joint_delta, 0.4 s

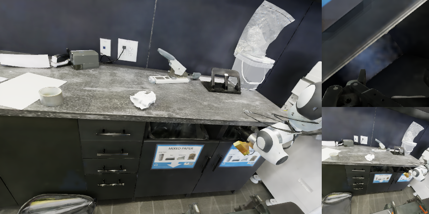R joints -40 78 3 -72 128 122 -121, 715 -368 -127, 98 8 -18, 4 80 60, 88. Camera 34 353 432, 80 -25 -54, -18 -97 18

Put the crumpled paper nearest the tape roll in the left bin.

R497495502493499499493501
